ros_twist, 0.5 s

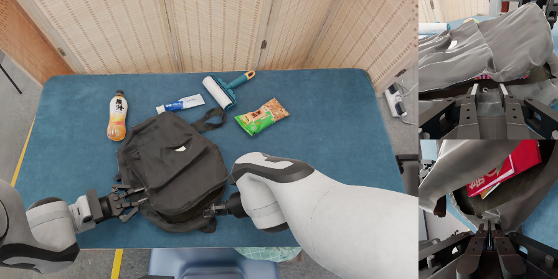R 307 9 67, -15 74 -66, 11 -65 -75, 1. L 360 242 42, 43 -83 -36, -88 -47 2, 28. Camera 220 -11 863, 39 3 -92, 3 -100 -2

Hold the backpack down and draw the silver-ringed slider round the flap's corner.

right_twist: {linear: {x: -0.001, y: 0.001, z: 0.000}, angular: {x: 0.00, y: 0.01, z: 0.00}}
right_gripper: {position: 0.000}
left_twist: {linear: {x: 0.000, y: -0.002, z: 0.000}, angular: {x: 0.01, y: 0.00, z: 0.02}}
left_gripper: {position: 0.000}
